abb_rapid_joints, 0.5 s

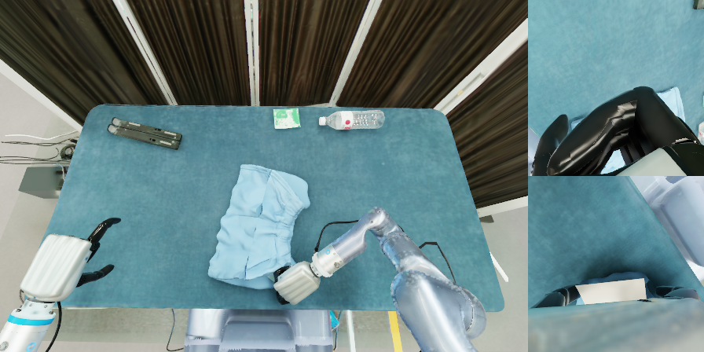R joints 68 -105 -15 -23 -158 92 2, 240 -82 16, 3 -1 -100, -78 63 -3, 84, tips -22 77 135, -30 148 140, -33 76 90, -45 76 72, -61 78 61. L joints -8 -57 -1 -115 92 83 25, 305 320 226, 37 -30 -88, 87 -22 44, 97, tips -2 70 138, 10 155 138, 18 75 89, 32 78 73, 50 79 67. Camera 272 -7 751, 36 1 -93, 2 -100 0
T_ROB_R: MoveAbsJ [67.7,-105.1,-15.2,-22.6,-158.1,91.6,2.3], vmax, fine, tool0;
T_ROB_R: g_MoveTo 84.1;
T_ROB_R: Set_thumb [-21.7,76.7,135.2];
T_ROB_R: Set_index [-30.5,148.3,139.6];
T_ROB_R: Set_middle [-33.1,75.9,90.3];
T_ROB_R: Set_ring [-44.9,76.1,71.8];
T_ROB_R: Set_little [-60.6,77.8,61.5];
T_ROB_L: MoveAbsJ [-7.6,-57.4,-1.3,-115.0,92.0,82.9,24.8], vmax, fine, tool0;
T_ROB_L: g_MoveTo 97.0;
T_ROB_L: Set_thumb [-2.1,70.3,138.5];
T_ROB_L: Set_index [9.7,155.5,138.3];
T_ROB_L: Set_middle [17.8,75.3,89.2];
T_ROB_L: Set_ring [32.3,77.7,73.4];
T_ROB_L: Set_little [50.4,78.7,67.1];

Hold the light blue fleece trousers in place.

T_ROB_R: MoveAbsJ [66.3,-99.5,-16.1,-33.3,-158.8,87.4,-2.4], vmax, fine, tool0;
T_ROB_R: g_MoveTo 37.9;
T_ROB_R: Set_thumb [-21.7,76.4,135.3];
T_ROB_L: MoveAbsJ [-23.4,-54.5,-3.5,-118.3,86.0,67.5,36.8], vmax, fine, tool0;
